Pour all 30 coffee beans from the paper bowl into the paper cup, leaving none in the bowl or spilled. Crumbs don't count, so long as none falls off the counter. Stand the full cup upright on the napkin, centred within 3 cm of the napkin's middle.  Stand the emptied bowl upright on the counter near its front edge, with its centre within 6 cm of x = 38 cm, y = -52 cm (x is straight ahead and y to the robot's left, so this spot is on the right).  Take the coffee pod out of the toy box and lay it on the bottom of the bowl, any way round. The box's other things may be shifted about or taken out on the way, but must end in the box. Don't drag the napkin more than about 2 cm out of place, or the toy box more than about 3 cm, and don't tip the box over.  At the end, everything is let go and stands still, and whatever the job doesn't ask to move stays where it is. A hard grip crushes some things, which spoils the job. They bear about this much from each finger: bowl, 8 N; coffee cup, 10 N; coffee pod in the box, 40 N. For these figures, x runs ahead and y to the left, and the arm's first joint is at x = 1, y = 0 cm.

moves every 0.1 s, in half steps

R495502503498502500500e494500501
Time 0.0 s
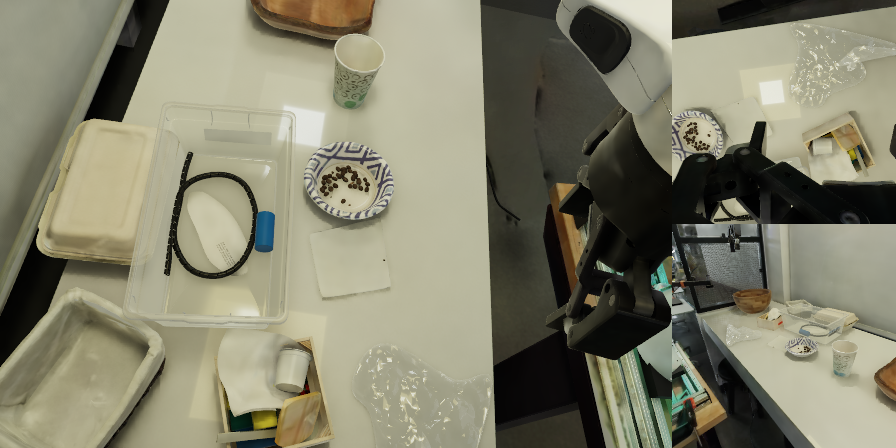C561 R558586291513599505473508404088e666513304

R483508513493512497500e477498502
R464518530483526491500e450498505
R440528552474542487500e415498511
R412540579463560481500e380502520
R390552610455574477500e349512537
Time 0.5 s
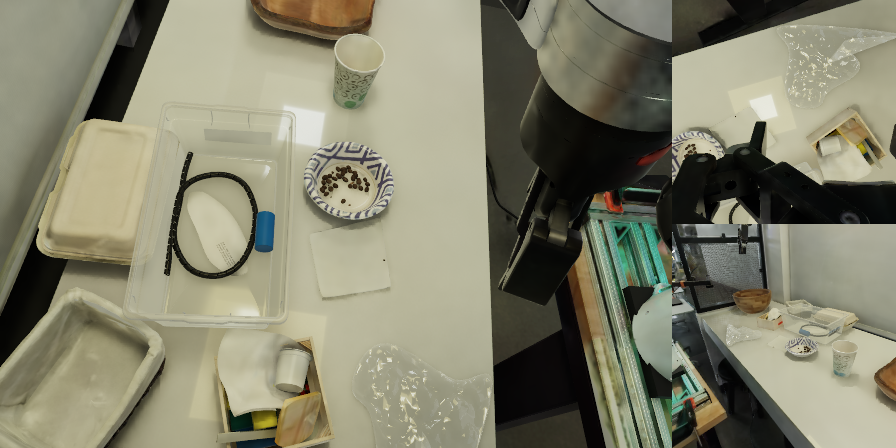C561 R552590299518598490455499411088e658514306

R374564641449586476500e329524558
R367576677446596474500e316542582
R371590712444604473500e315564606
R385602747444608475500e325586632
R419572682459576480500e374572607
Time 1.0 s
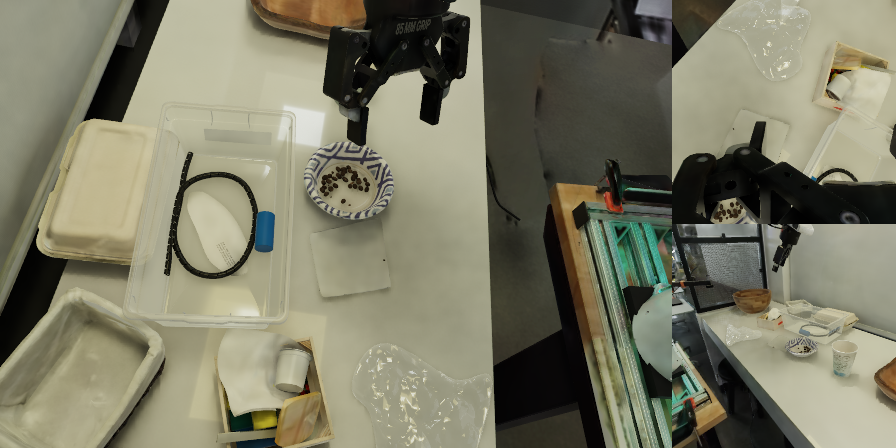C561 R532607336509586449411484457088e631521321

R436580702459576482500e392588622
R452588723456582484500e412604636
R476608770454596485500e428626659
R493584712463570489500e450604627
R519600725463570491500e467618634
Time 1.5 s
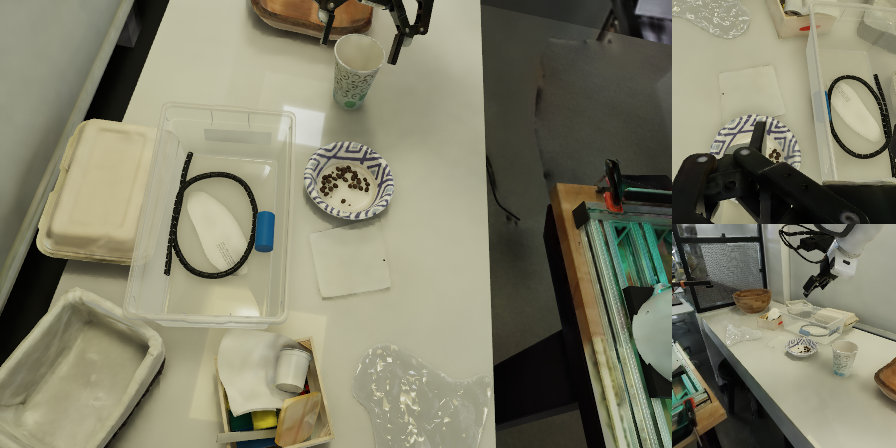C561 R528627380482571432402486512088e618537345

R536608724465572491500e483630633
R557620740465576491500e501642636
R549588676472554495500e503614602
R565590665472550497500e516616599
R566584647474546497500e525612586
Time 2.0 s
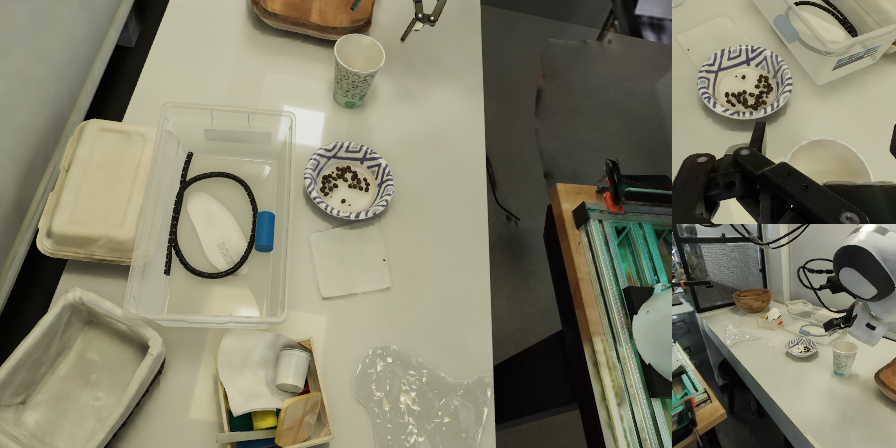C561 R541647418455560434415494552088e619556365

R570582639476546496500e530608577
R567570618478538498500e531598565
R548548582484526499500e524576547
R520522544488514498500e513550527
R499502518492506499500
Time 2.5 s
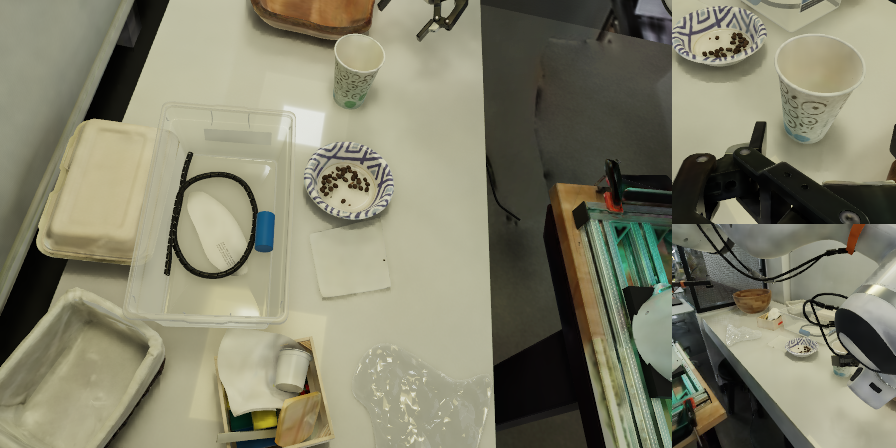C561 R553660436442555440427499569088e624569375

R487488504494502497500
R488484500
R492486499
R496488499
R498492500
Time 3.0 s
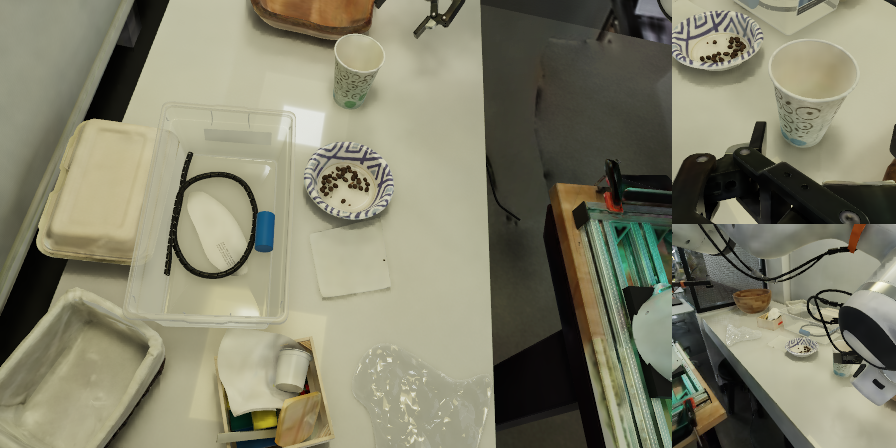C561 R551659436443555439428501569088e624570375

R500496500
hold
hold
hold
hold
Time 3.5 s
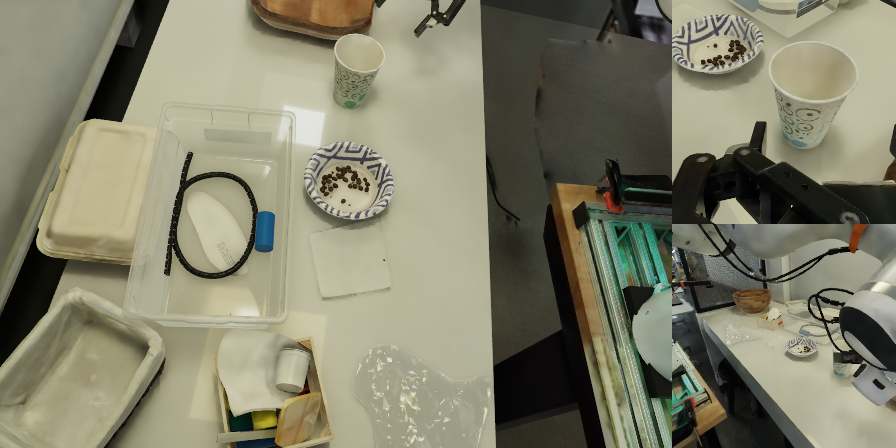C561 R551659436443554439428502569088e624571375

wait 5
R495508495
R490518490
R483532481
R478544474
R473552469
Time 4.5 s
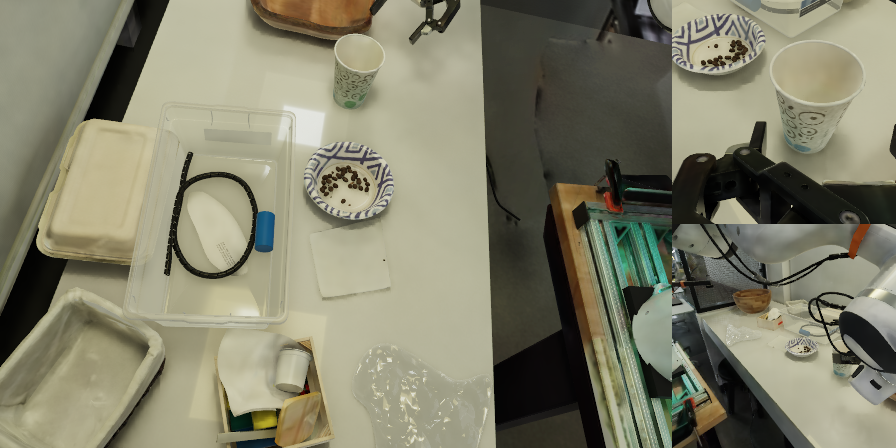C561 R549662433443554438427503569088e622572375

R469558468
R468556466
R468552466506500503500
R466546463505500505500
R466540463505502505500
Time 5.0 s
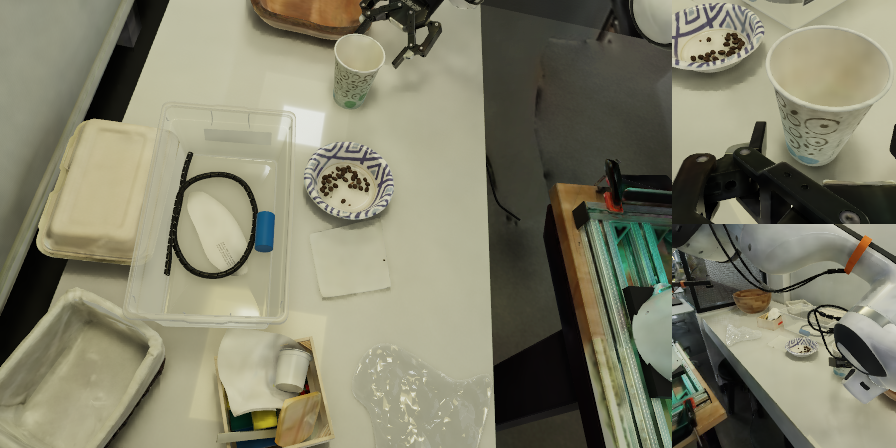C561 R543671427444554437427504568088e618574373

R466538463505502505500
R466536463505502505500
R470532466503502505500
R473528471
R480524478
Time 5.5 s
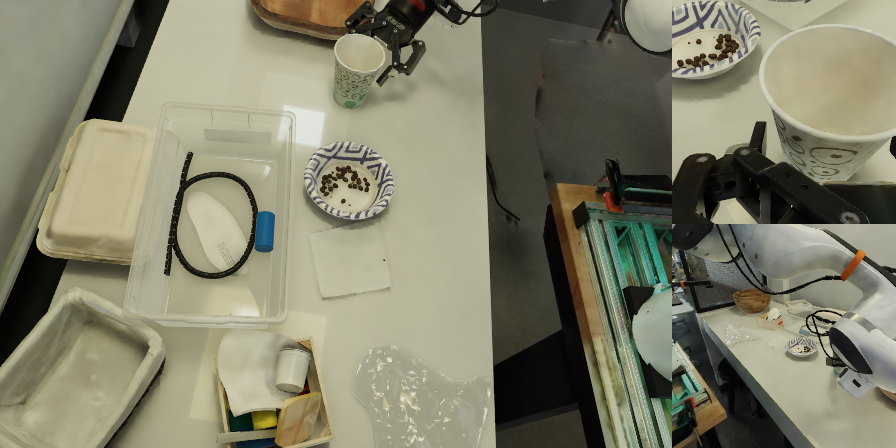C561 R538676421444554437427504569088e615575371

R485518483506502503500
R490512490506500503500
R493508493506500503500
R497506495505500505484
R497506495505502505484
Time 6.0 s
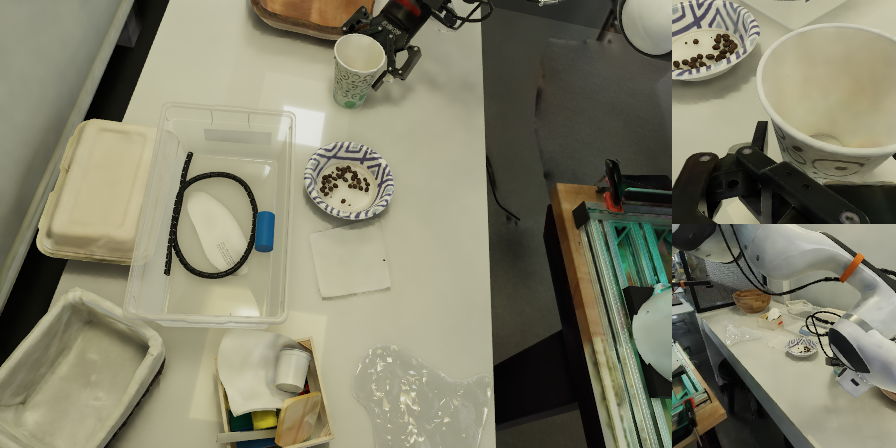C561 R536678420444554437427504569081e614575371

R498506498506502503486
R499506496506502503495
R499506496
R499506496
R501492494
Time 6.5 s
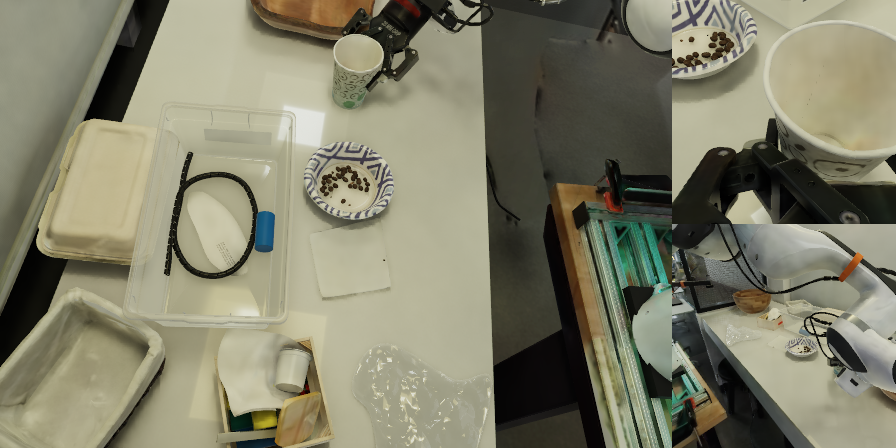C561 R536678420442554439428502569072e615574370

R501478494
R502458490
R502438488
R504424489
R506416489
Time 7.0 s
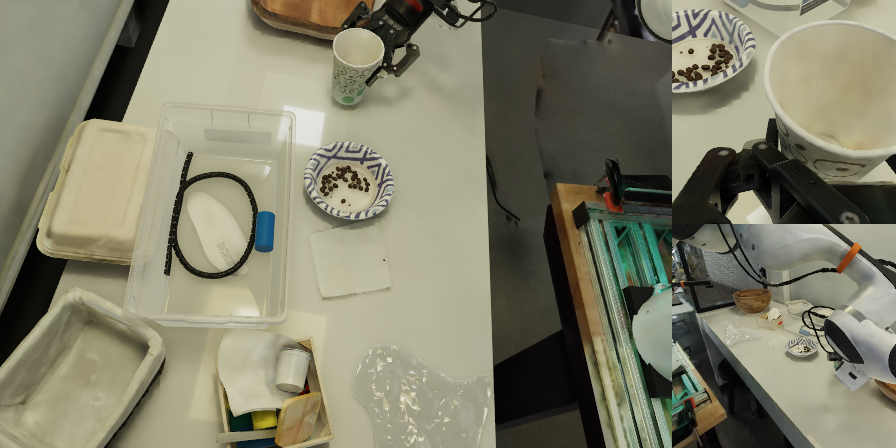C561 R535672419441554440429500570072e615569369

R508426487
R512438488
R514458488497496495500
R516474491497496493500
R516484493495496493500
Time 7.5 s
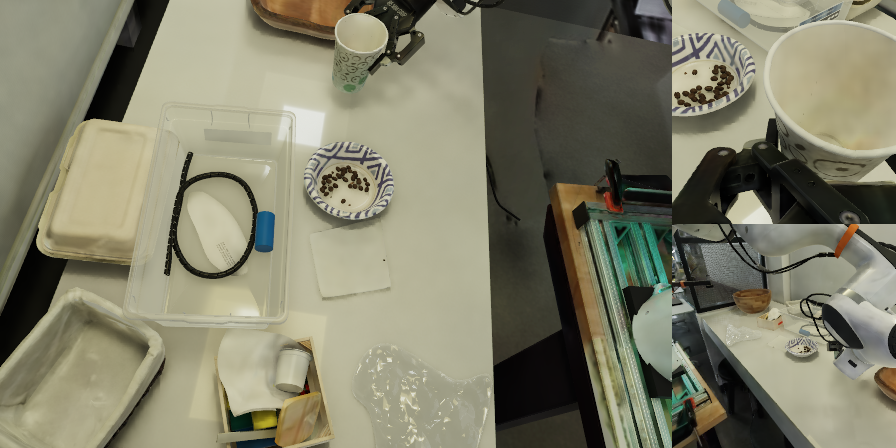C561 R534665418440553441429498570072e616563367

R515488495497496493500
R513486494497496493500
R513484496497496493500
R511484496497496493500
R509486498497498495500
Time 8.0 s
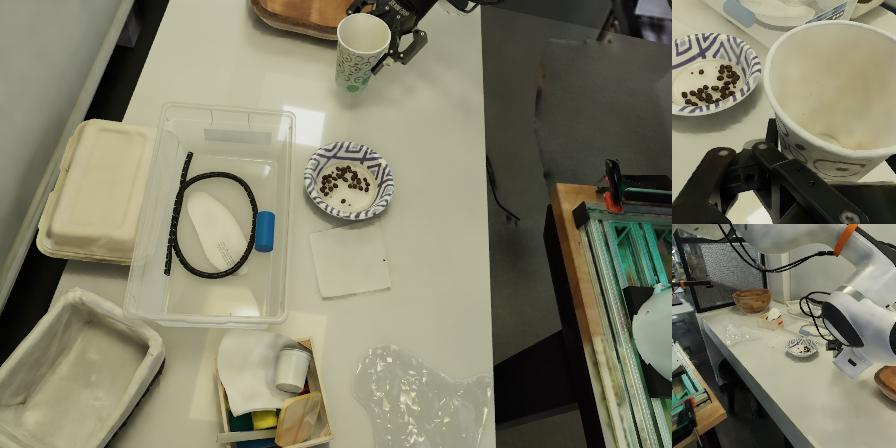C561 R535664418441554440428500570072e616563367

R506490499
R502496498
hold
R500504500
R500504500
R500504500
R500504500
R500504502
R498504502
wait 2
R499502473500496500500
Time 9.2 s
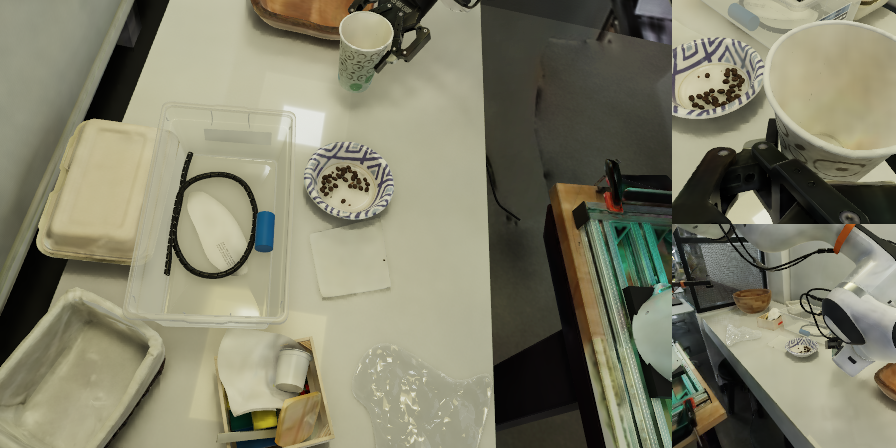C561 R536663417442554439428502569072e616561366

R498502445500494500500
R499502418500492500500
R500496400502490500500
R503490397504490503500
R505488397506492503500
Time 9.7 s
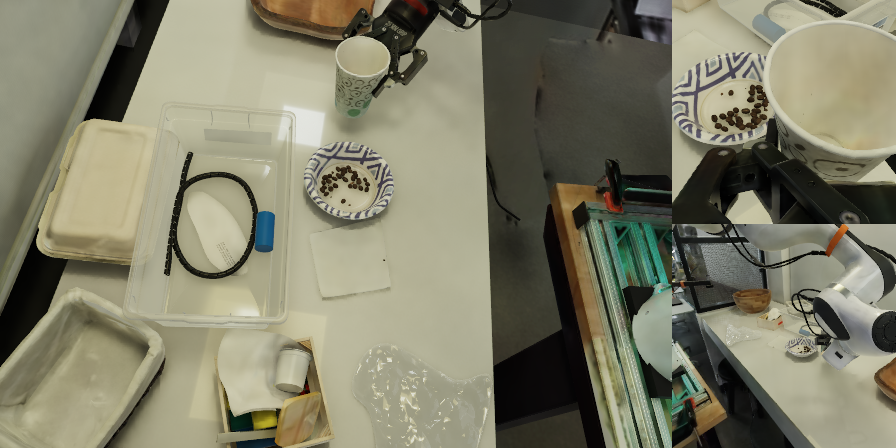C561 R535665403447553434424504565072e613557362

R507488398507492503500
R509488396508494501500
R509488418508496501500
R508488416507496503500
R506488414507494503500
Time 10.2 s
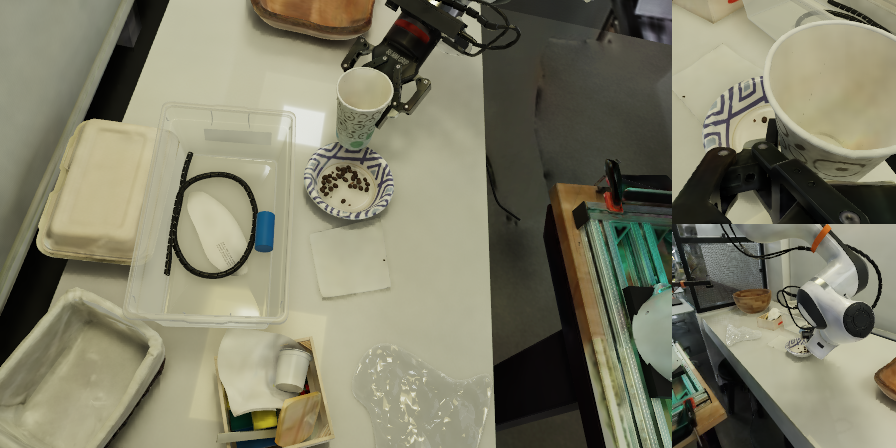C561 R535664386450553432421504561072e612549354

R505490405506494503500
R502490421506496503500
R501490419507496503500
R501490417507494505500
R501488409507494505500
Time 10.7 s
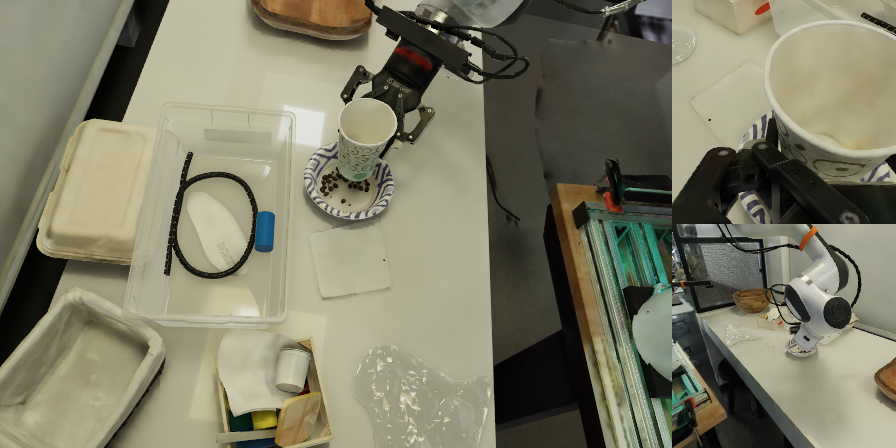C561 R536664370454553429418505557072e613543348

R500488425507496505500
R498490422507496505500
R497488418505498505500
R496490410505498505500
R494490426505500505500
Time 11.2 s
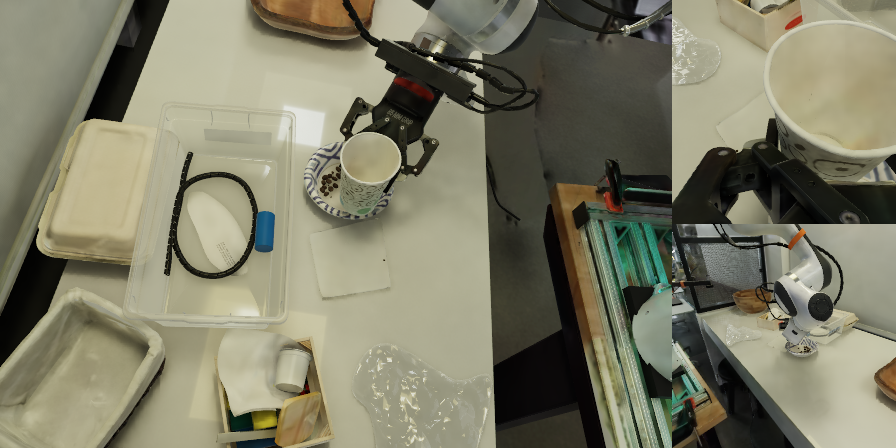C561 R537664355459553426415505552072e613539342

R494498426507500505500
R494506424507500507500
R494512422507500507500
R495524430505500507500
R494530444505500505500
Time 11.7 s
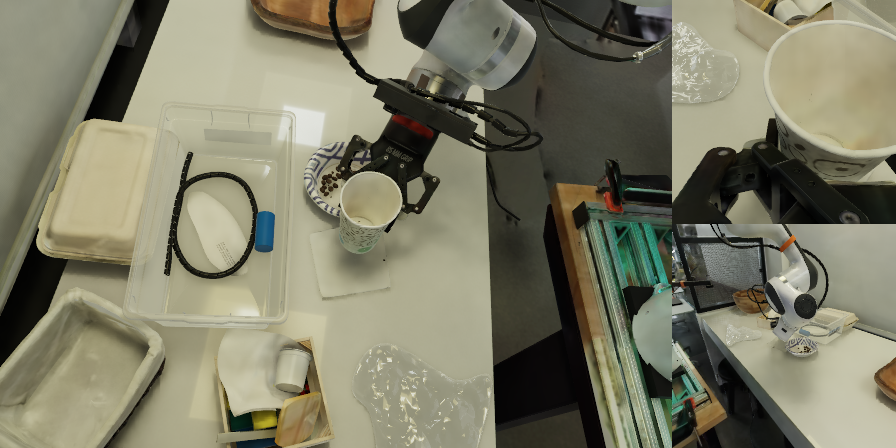C561 R537667341461554425413505549072e613536338

R491530460505502505500
R491528474505504505500
R488530486505504505500
R489530494505504505500
R486530497505504505500
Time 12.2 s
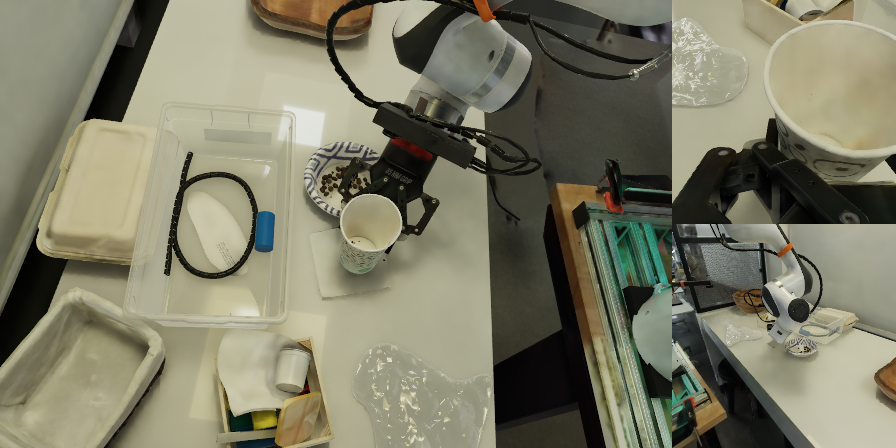C561 R538672335462554425412505548072e611537337

R486530499505504505500
R484528499505504505500
R484522501505504505500
R481520503505504507500
R481520505505504507500
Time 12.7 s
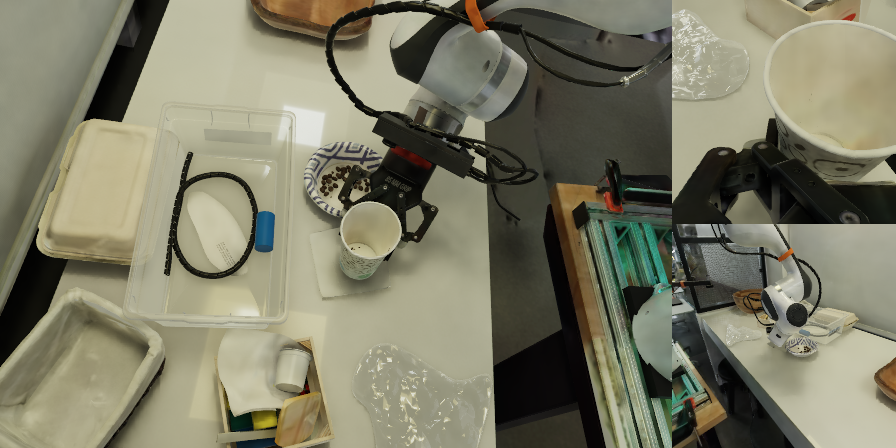C561 R538675334461554425412504548072e610539338

R480518507505504505500
R480514507503504505500
R479510506503504505500
R478508508505504505500
R479508506505504505500
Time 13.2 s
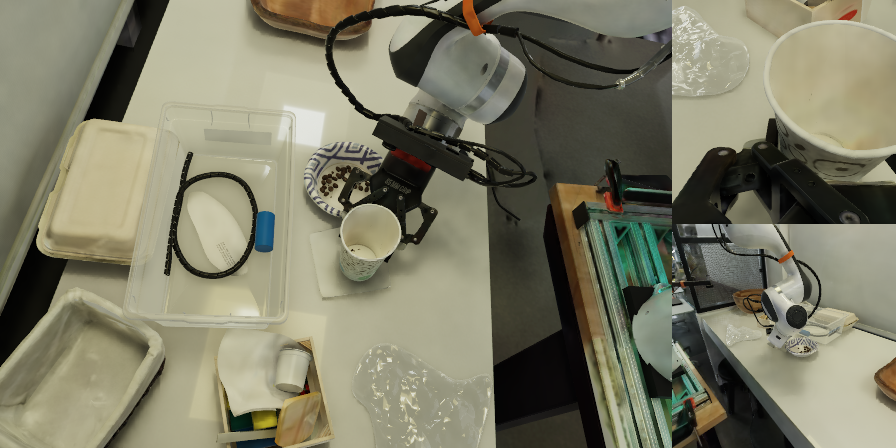C561 R538676334461554425413504548072e609540338

R479506506505504505500
R483506505503502505500
R489504504
R495504505
R499502504
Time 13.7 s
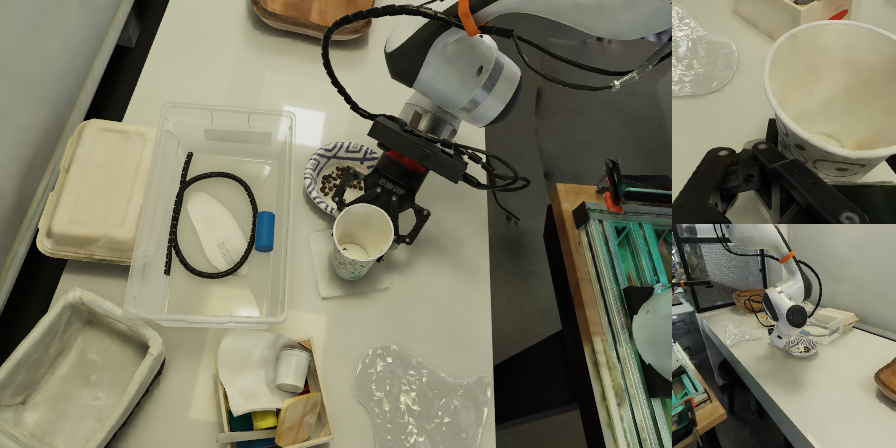C561 R536677334459555427413501549072e608540338

R501502504
hold
hold
hold
hold
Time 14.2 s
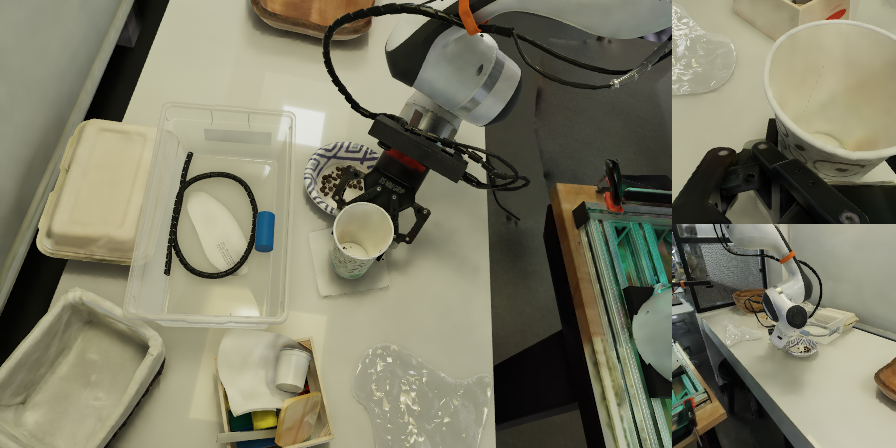C561 R536677335459554427413501550072e609540339

hold
hold
R502500498500500500517
R502500498500500500517
R502500498500500500515
R500498498500500500505
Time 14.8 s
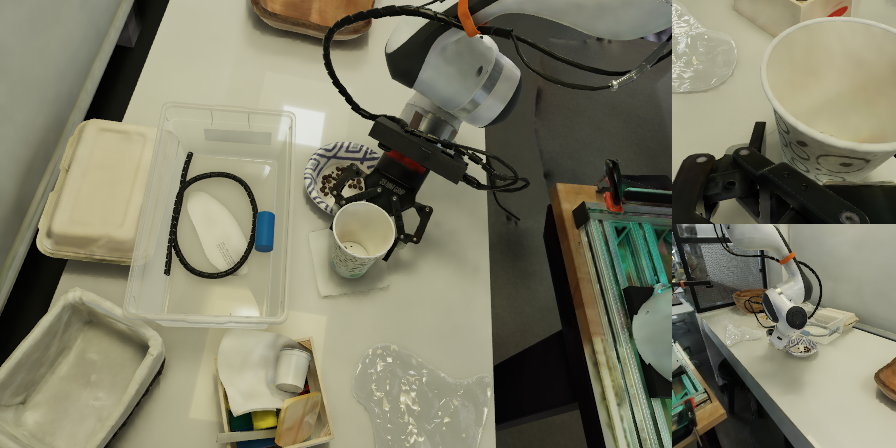C561 R536678335459555427413501550088e608541339

R498496500
R498494500
R506484513
R514474525
R528460546
R542444561
R550434570500496502500
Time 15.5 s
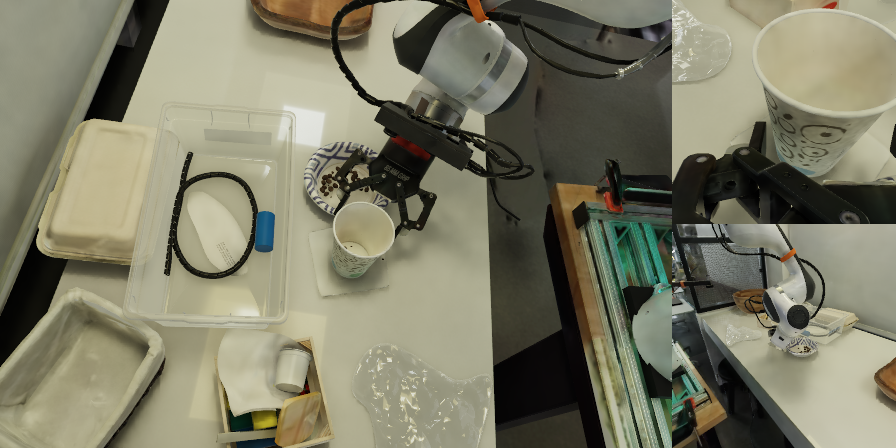C561 R538675341457555428414499551088e611540340

R554428571500492502500
R544442549498492502500
R537452541501486506460
R533462541506480511460
R527474542512470521461
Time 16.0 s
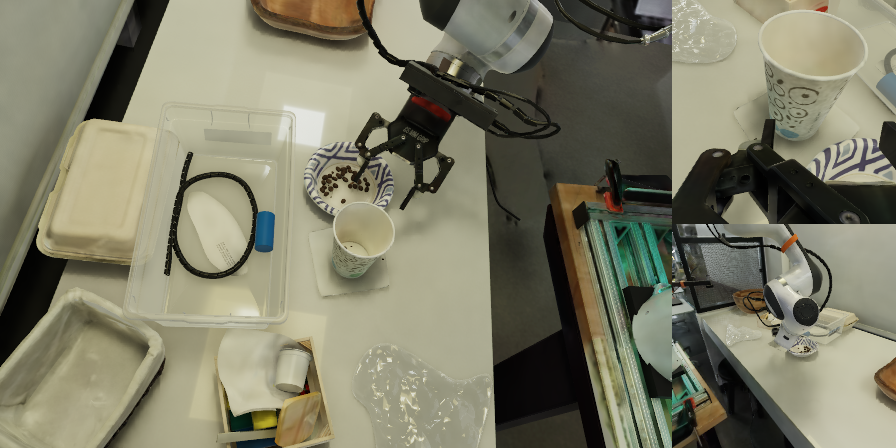C561 R543668353457555428412493547072e616537342

R522482547515464527471
R519490548518460532480
R518498548518460532489
R516506548518458532500
R516508548518458532500
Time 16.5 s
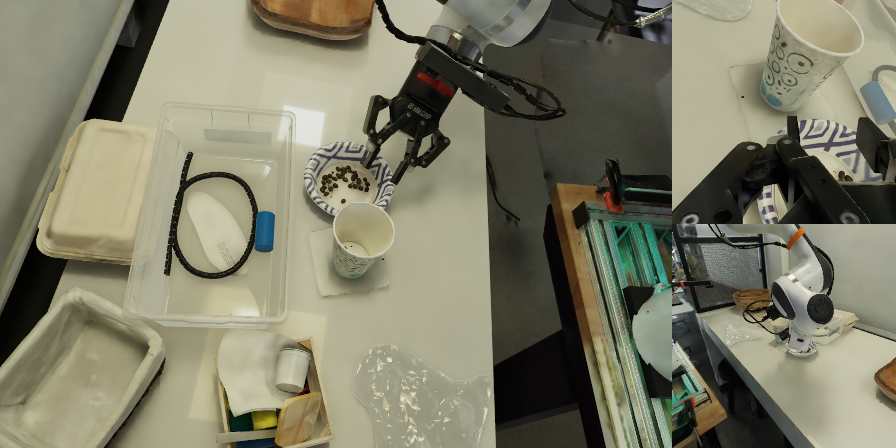C561 R544666362460557428409468525047e616539346

R515510550520456532500
R513508549520456532500
R513508549520456532500
R513506549520456532500
R513506549520456532500
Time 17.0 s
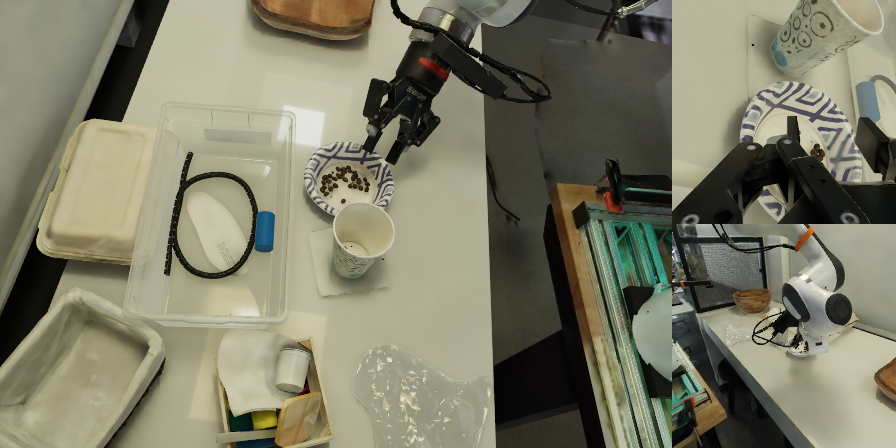C561 R545667371463560429415448500047e615542350

R513506549518456532500
R513508549518456534500
R513508549518456534500
R513508549520456534500
R513508549520456532500
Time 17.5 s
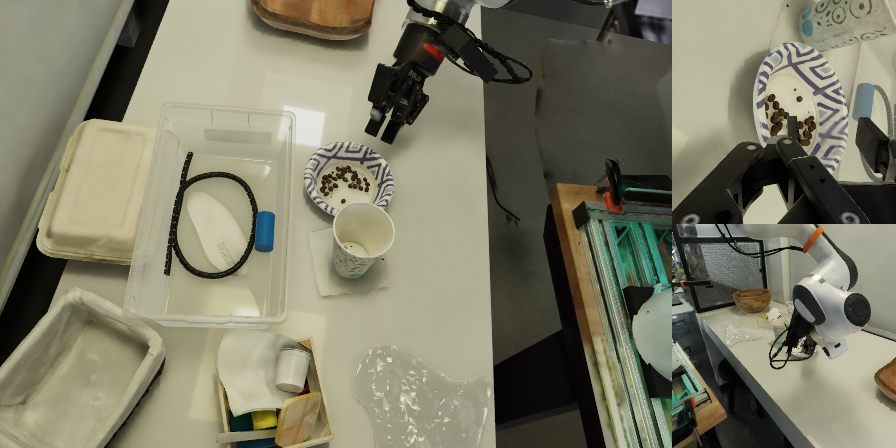C561 R546669382466563430434431470047e615547355

R512506547520456532500
R512506547520456532500
R510510545518458532500
R511512541517460528500
R511512528512468521500
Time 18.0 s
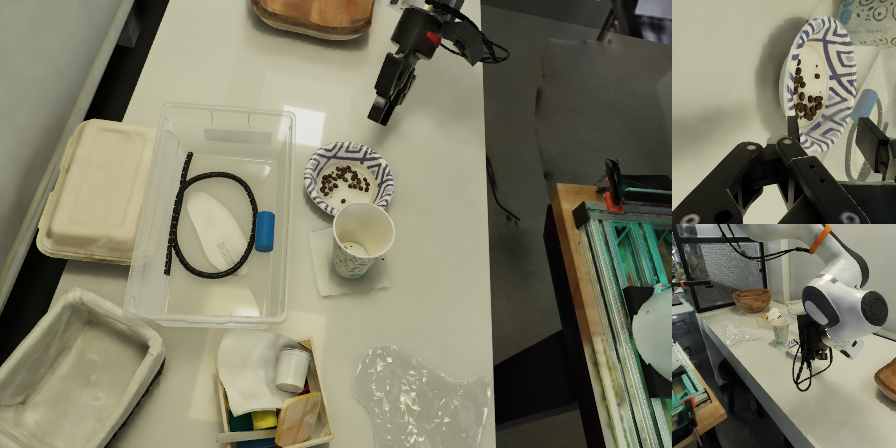C561 R546671391467566432459425448047e615551358

R511516518510474514494
R510518510506478511494
R509520506504480509500
R509518506503484505500
R510518502502486502500
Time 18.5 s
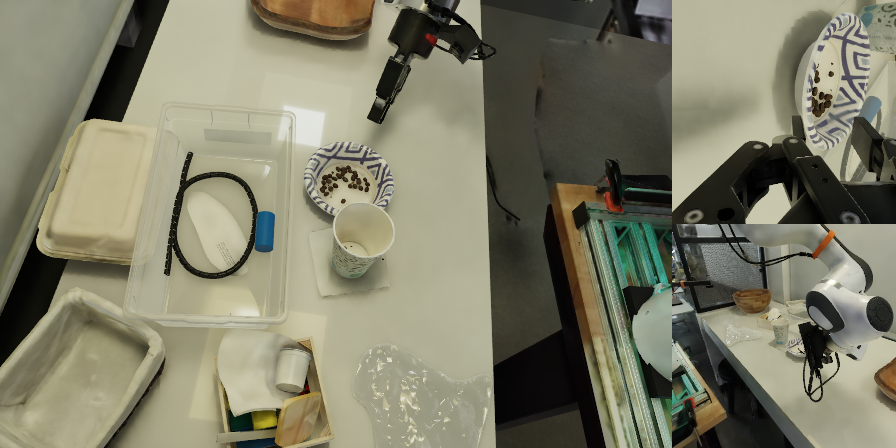C561 R546674393467566432470425441041e615554360

R510518500502488500500
R509520498502490500500
R509514498502492498500
R510510500500492498500
R510506502503494496500
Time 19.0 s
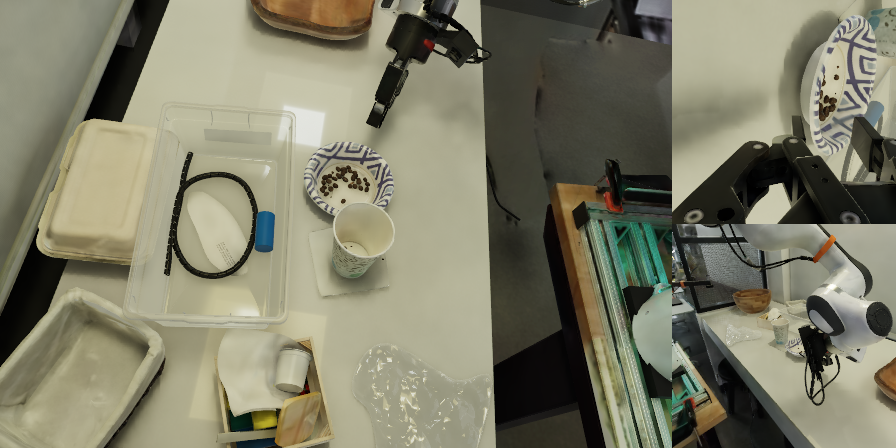C561 R546676393468565432472424441041e614555361

R509506504503494496500
R510504502503494496500
R510504502501494496500
R508504501
R506504501
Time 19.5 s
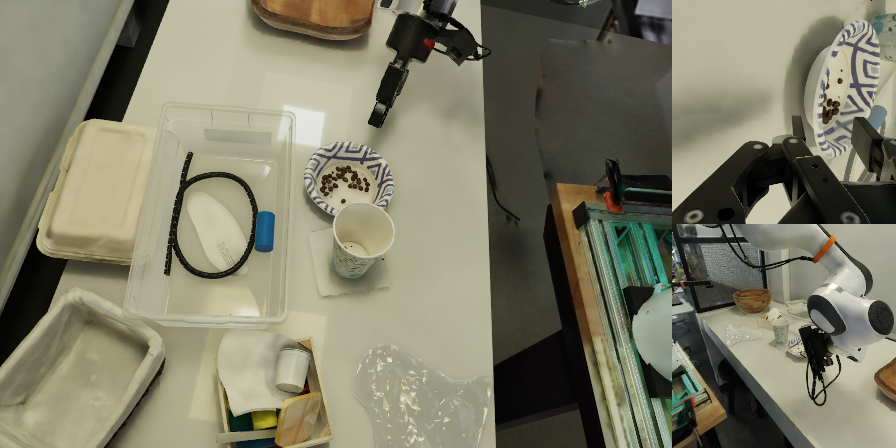C561 R547676393470567432473425439041e614556361

hold
hold
hold
R500496498
R500494498
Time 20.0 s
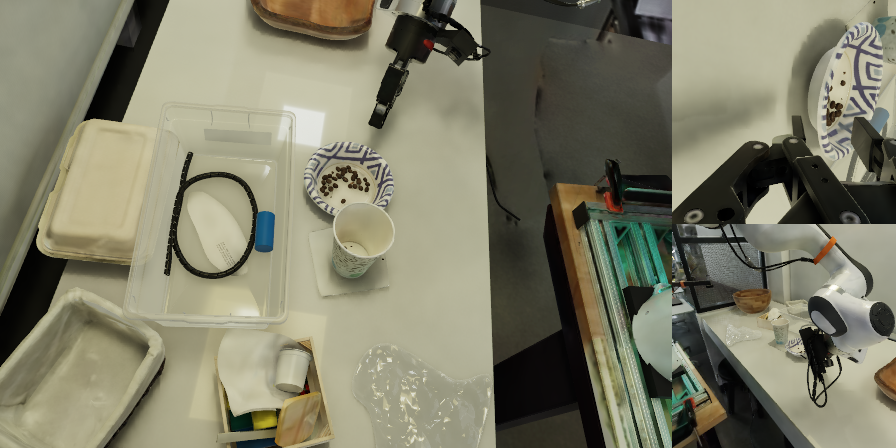C561 R547677393471567431473425439041e614556362

R500496498
hold
hold
hold
R496506491
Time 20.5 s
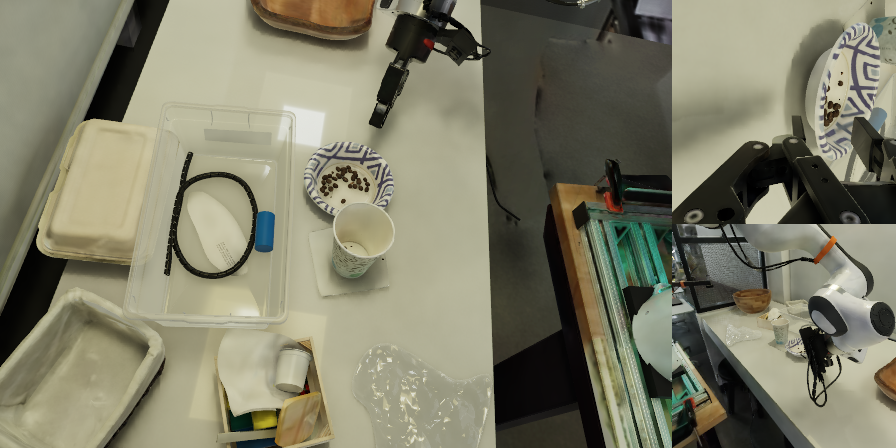C561 R547676393471566431473425440041e614556362

R489514482
R485526469
R481534462500500502500
R485532471
R485532473502502500493
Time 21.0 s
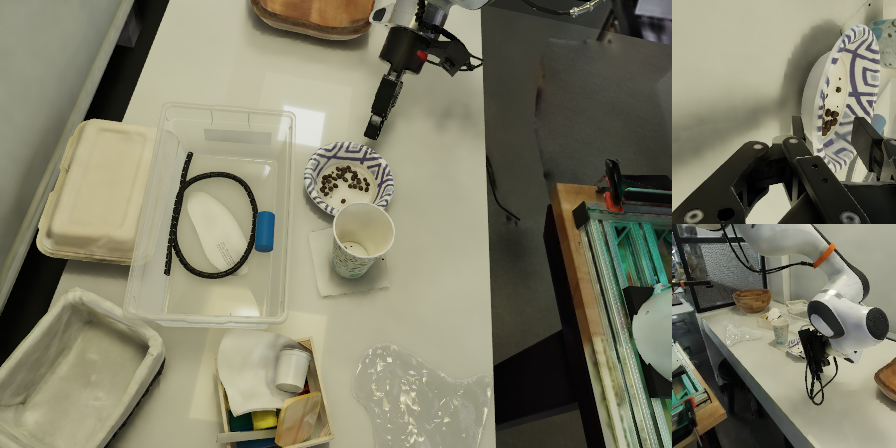C561 R545680388472564429474424441040e613558362

R484530477504504503493
R484526479504504503495
R485522483504504503500
R485520483504506503500
R484520485506506503500
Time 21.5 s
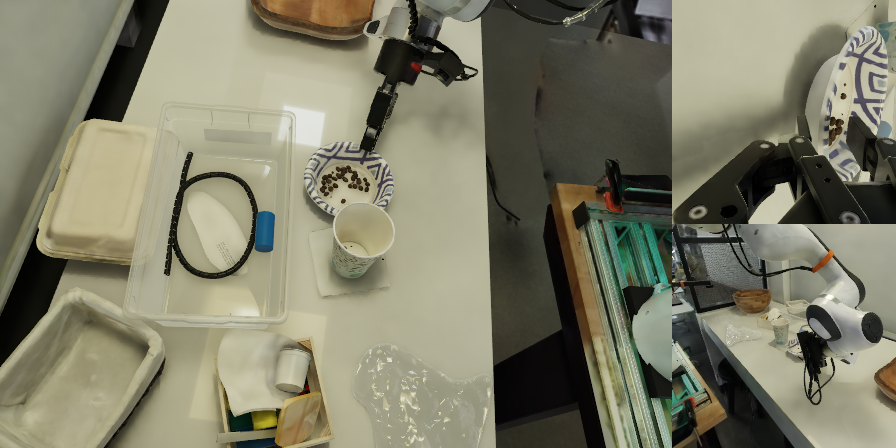C561 R544683385473564428474423441034e612559362

R484520485506506503500
R486518485506506503500
R486516487505506505493
R488516488503506505493
R489512492503506505494
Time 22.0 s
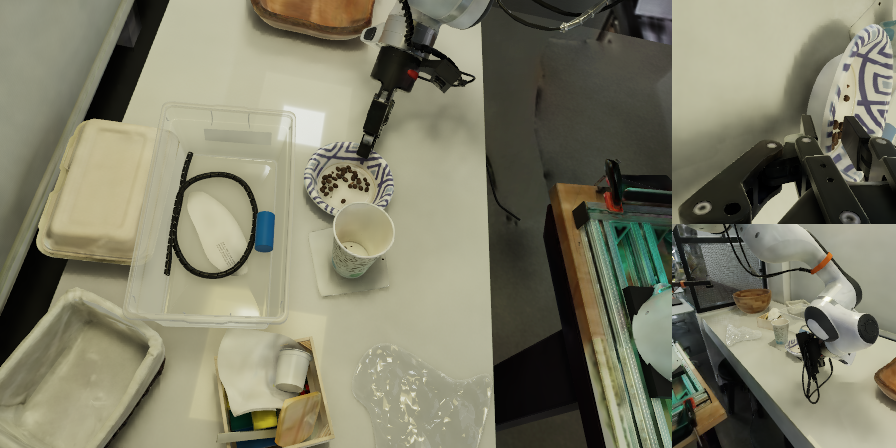C561 R543685383473564428473423441027e611560361

R491512494505506505500
R491510496505506505500
R491508496505504505500
R491506496505504505500
R493506497505504505500
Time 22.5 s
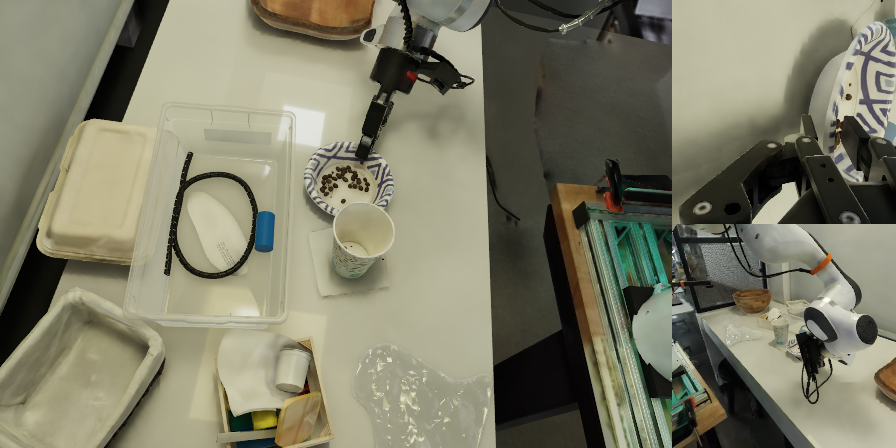C561 R542685383472564429473424441027e611560361

R494506497503504505500
hold
hold
R504496503
R504494503
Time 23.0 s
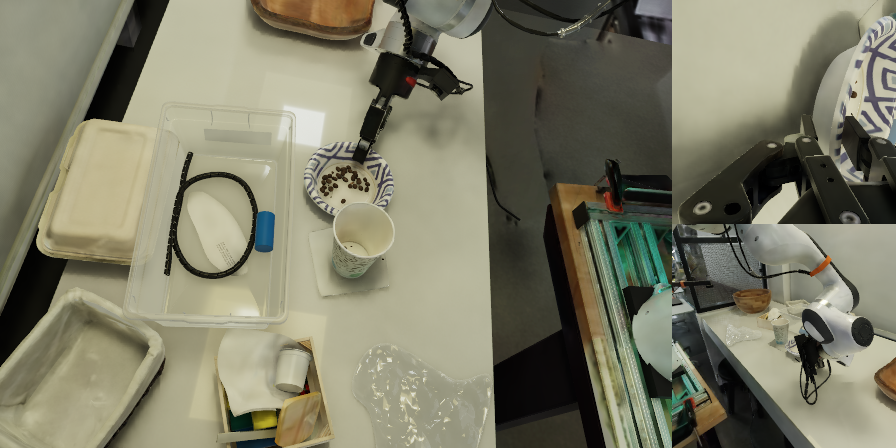C561 R542687382470565430474424441027e611560361

R502492500
R502494498
R500496498
hold
hold
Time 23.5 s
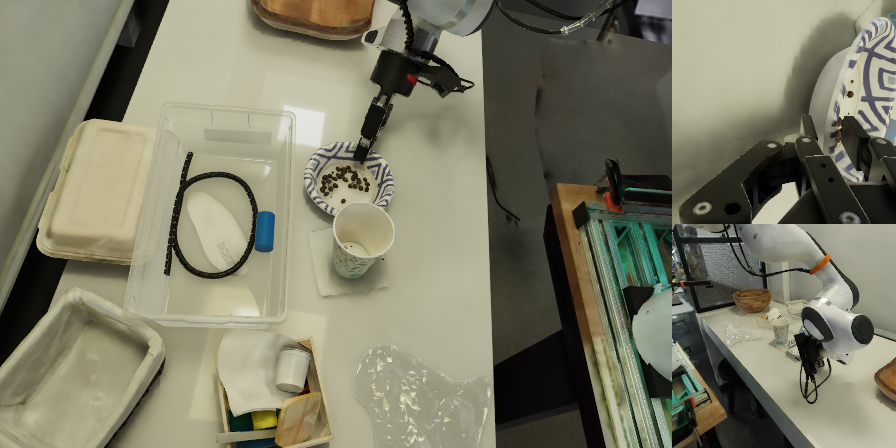C561 R542686382470565430474424441027e611559360

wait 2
R500504498500500500494
R501504496500500500494
R499506494
R499506494
R497506493
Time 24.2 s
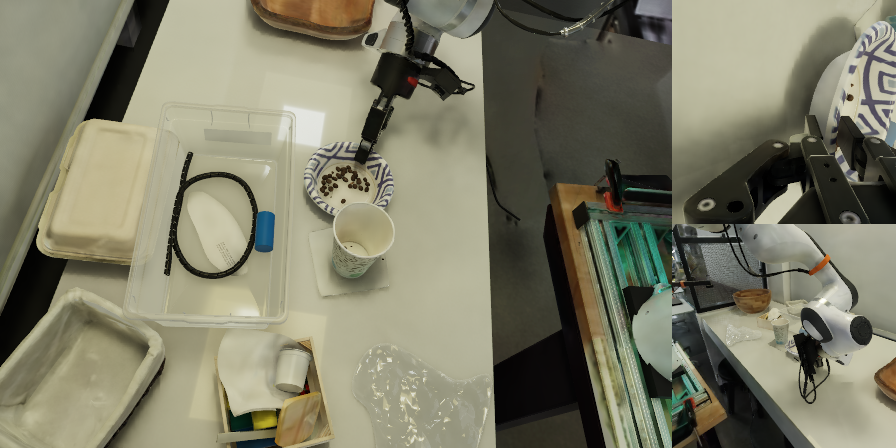C561 R542686381470565430473424441020e611559360

R497506495502502500500
R498504498502502500495
R498502500502502500495
hold
R498500502
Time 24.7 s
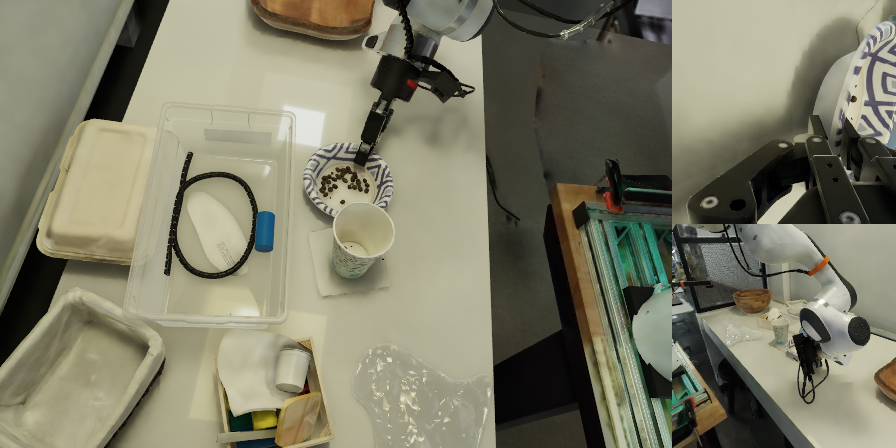C561 R542687381470565430473424441015e610559360

R498500502502500500495
R498500500500500500495
hold
hold
R500494498
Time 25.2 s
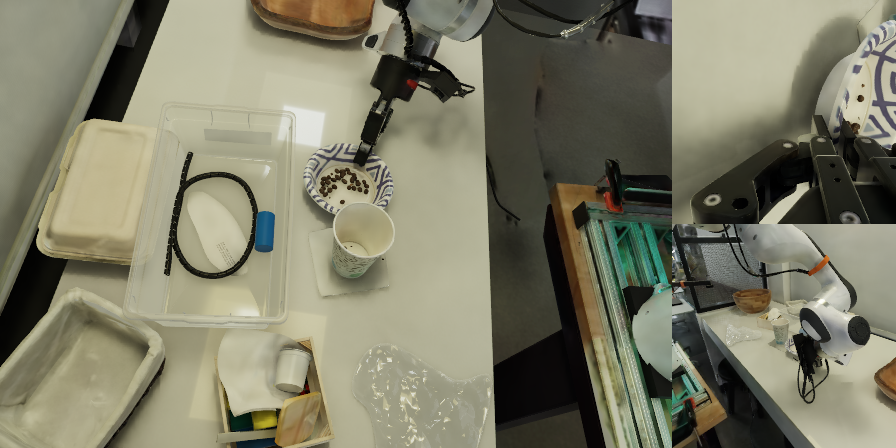C561 R542687381470565431473424441011e610558359

R502486498502500500500
R510472500
R516458499504502499500
R531438500504504499500
R543426500503506496500
